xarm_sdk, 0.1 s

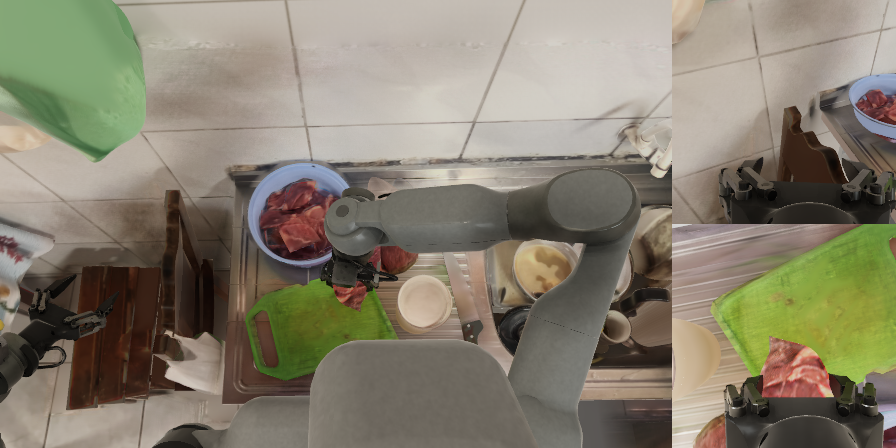R 325 -15 65, -11 -2 -99, 15 99 -3, 74. L 295 455 233, 75 -30 -59, -37 -93 0, 89. Camera 61 17 1166, 35 0 -94, -1 -100 0
right.set_servo_cartesian([325.4, -15.3, 65.0, -178.1, -5.9, 170.9])
right.set_gripper_position(702)
left.set_servo_cartesian([295.2, 455.2, 233.2, -179.8, -54.0, -21.7])
left.set_gripper_position(850)

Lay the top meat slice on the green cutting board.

right.set_servo_cartesian([306.2, -2.3, 57.7, -177.7, -5.4, 170.7])
right.set_gripper_position(647)
